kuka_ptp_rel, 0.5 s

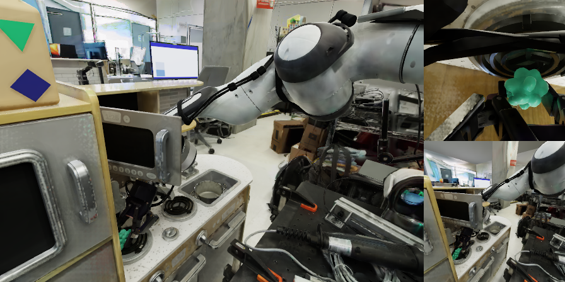R joints -16 87 36 -63 6 128 -123, 651 235 40, -19 68 -71, -94 -34 -7, 40. Camera 202 413 511, 59 -72 -36, -76 -65 5

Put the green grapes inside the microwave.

PTP_REL {A1 0.06, A2 -0.05, A3 -0.08, A4 -0.01, A5 0.11, A6 -0.01, A7 -0.06}
GRIP(0.0)
